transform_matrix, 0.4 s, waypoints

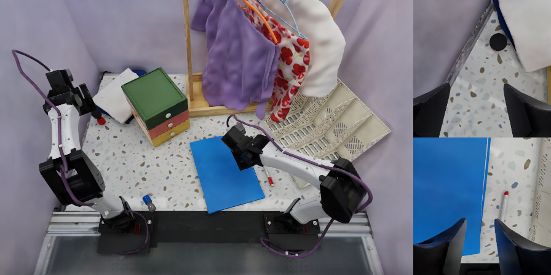R 223 -154 90, 48 -11 -87, 32 -90 29, 41. L 370 493 208, 56 40 -72, 50 -86 -8, 73. Camera -167 11 968, 49 0 -87, 0 -100 0
right matrix: 0.815 0.323 0.481 0.223 0.419 -0.901 -0.106 -0.154 0.399 0.288 -0.870 0.090; gripper: 0.041
left matrix: 0.656 0.503 0.563 0.370 0.316 -0.860 0.400 0.493 0.686 -0.084 -0.723 0.208; gripper: 0.073

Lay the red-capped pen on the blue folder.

right matrix: 0.894 0.279 0.349 0.203 0.261 -0.960 0.099 -0.240 0.363 0.003 -0.932 0.048; gripper: 0.040
left matrix: 0.821 0.383 0.423 0.439 0.331 -0.924 0.193 0.503 0.464 -0.019 -0.885 0.126; gripper: 0.072
